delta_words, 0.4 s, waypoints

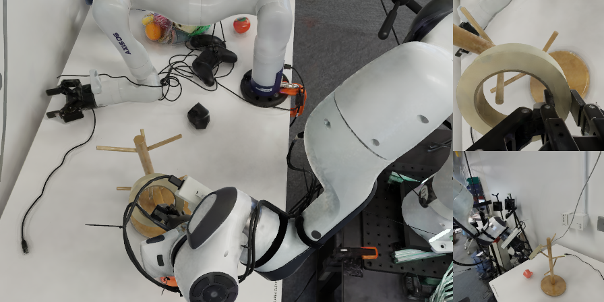R -109 845 371, -27 70 66, 79 56 -27, 22. Camera 1066, 0 85 53, 100 0 0

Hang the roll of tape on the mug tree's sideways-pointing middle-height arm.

R left 17 down 31 away 29 tipaway 8 ccw 1 tipleft 4 close 22
